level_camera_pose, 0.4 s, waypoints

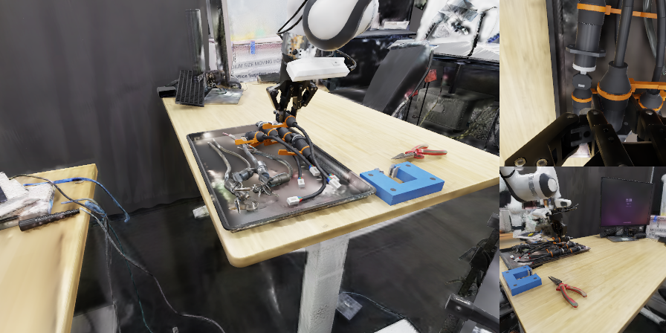R 96 248 721, -8 98 20, -94 -1 -34, 29. Camera 346, -1 48 88, 100 3 0
R524562430492598520406499466029

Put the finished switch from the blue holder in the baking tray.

R523569432493598519406500466000
